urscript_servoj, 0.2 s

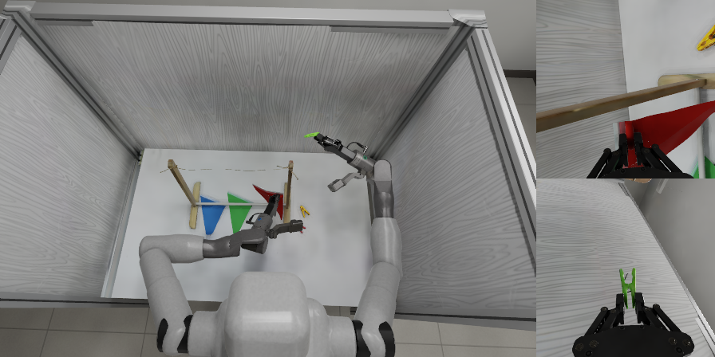R joints 46 26 -18 -53 -77 -64 -38, 592 -140 450, 34 87 37, -36 -24 90, 13. L joints -57 32 91 -115 -1 66 2, 463 -14 201, 80 -31 -51, -53 2 -85, 8. Camera 64 11 1317, 40 1 -92, 3 -100 0
servoj([0.8026, 0.4618, -0.3206, -0.9212, -1.3474, -1.1107, -0.6661]) # right
rq_move(209) # right
servoj([-0.9969, 0.5572, 1.5964, -2.0089, -0.0146, 1.1476, 0.0279]) # left
rq_move(226) # left

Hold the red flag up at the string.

servoj([0.9815, 0.5503, -0.5178, -0.9422, -1.5082, -1.0781, -0.8799]) # right
rq_move(253) # right
servoj([-0.9041, 0.5740, 1.5529, -2.0654, 0.1545, 1.1892, 0.0566]) # left
rq_move(255) # left
